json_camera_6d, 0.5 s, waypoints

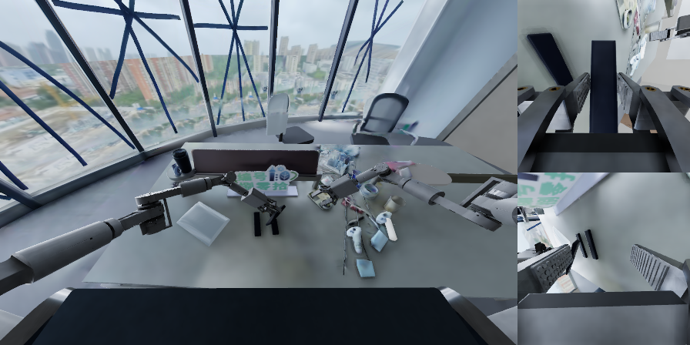R 320 152 797, -70 53 48, 70 63 33, 78. L 94 209 783, 78 53 35, 61 -47 -64, 37. Base. Camera 811, 0 -73 -68
{"right": {"position": [0.320, 0.152, 0.797], "rotation": [0.127, -0.573, 0.810, 0.702, 0.629, 0.335], "gripper": 0.078}, "left": {"position": [0.094, 0.209, 0.783], "rotation": [0.174, -0.705, 0.687, 0.606, -0.474, -0.639], "gripper": 0.037}, "base": [0.000, 0.000, 0.000]}

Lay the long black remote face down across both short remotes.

{"right": {"position": [0.341, 0.152, 0.812], "rotation": [-0.035, -0.695, 0.719, 0.783, 0.428, 0.451], "gripper": 0.081}, "left": {"position": [0.084, 0.215, 0.787], "rotation": [0.358, -0.779, 0.514, 0.593, -0.236, -0.770], "gripper": 0.000}, "base": [0.000, 0.000, 0.000]}
